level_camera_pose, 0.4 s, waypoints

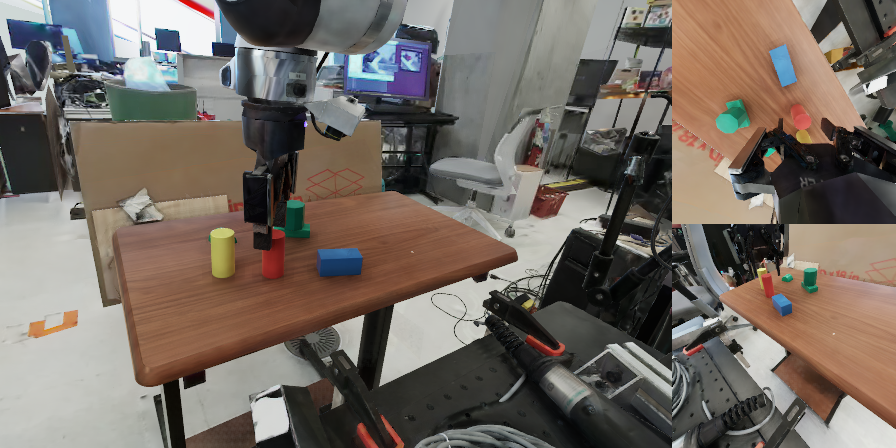R -68 212 436, -1 100 -1, -12 -2 -99, 64. Camera 274, 3 40 91, 100 -9 0
R483553359499600499488498401064

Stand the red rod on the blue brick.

R484557359500600500489500401048
